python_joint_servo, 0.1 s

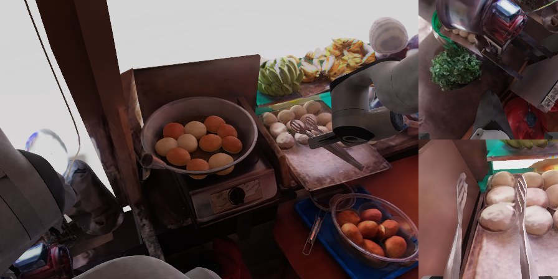R joints 26 12 -18 -134 111 163 -67, 551 -262 176, 60 30 -74, 30 -94 -14, 57. L joints 32 -59 15 -153 13 95 35, 154 512 408, 0 -1 -100, 75 -66 0, 78. Camera -242 279 983, 72 -15 -67, -20 -98 0
right.servo_j([0.456, 0.212, -0.322, -2.333, 1.943, 2.852, -1.166])
right.gripper.move(0.057)
left.servo_j([0.556, -1.031, 0.263, -2.676, 0.224, 1.653, 0.605])
left.gripper.move(0.078)

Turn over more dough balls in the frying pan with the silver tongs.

right.servo_j([0.452, 0.100, -0.315, -2.404, 1.384, 2.842, -0.653])
right.gripper.move(0.056)
